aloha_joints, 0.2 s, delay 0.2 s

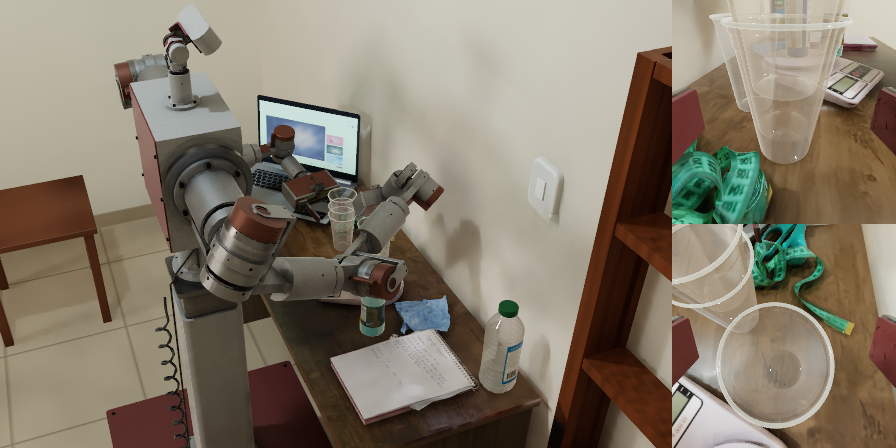R joints 150 -109 -117 -40 47 79 -56, 510 164 150, 2 63 -77, 100 -2 1, 84. L joints -94 -79 80 -83 -90 91 92, 439 304 81, 17 -97 -17, -99 -17 0, 84. Camera -251 -1454 1335, 31 77 -56, 93 -37 0
[-1.638, -1.381, 1.402, -1.443, -1.571, 1.583, 1.602, 1.00, 2.626, -1.907, -2.038, -0.706, 0.817, 1.372, -0.982, 1.00]

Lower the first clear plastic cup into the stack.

[-1.639, -1.378, 1.403, -1.438, -1.568, 1.583, 1.599, 1.00, 2.626, -1.894, -2.081, -0.691, 0.861, 1.342, -0.993, 1.00]
